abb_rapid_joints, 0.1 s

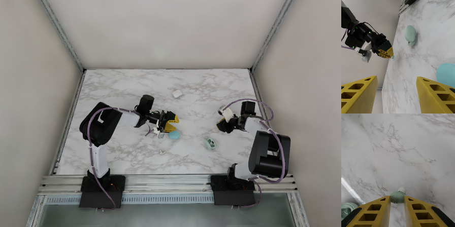R joints -12 82 38 -25 -33 -49, 296 -277 62, 42 46 -78, 68 -73 -6, 19. L joints -30 114 53 23 69 109, 267 -41 105, -24 -95 -21, -24 27 -93, 52. Camera -167 -6 951, 51 -1 -86, -1 -100 1
T_ROB_R: MoveAbsJ [-11.6,81.7,38.3,-25.0,-33.1,-48.6], vmax, fine, tool0;
T_ROB_R: g_MoveTo 19.2;
T_ROB_L: MoveAbsJ [-29.8,113.9,52.9,23.1,68.8,109.0], vmax, fine, tool0;
T_ROB_L: g_MoveTo 51.6;

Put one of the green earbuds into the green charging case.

T_ROB_R: MoveAbsJ [-5.6,83.0,46.2,-45.1,-25.6,-52.7], vmax, fine, tool0;
T_ROB_R: g_MoveTo 14.8;
T_ROB_L: g_MoveTo 51.3;
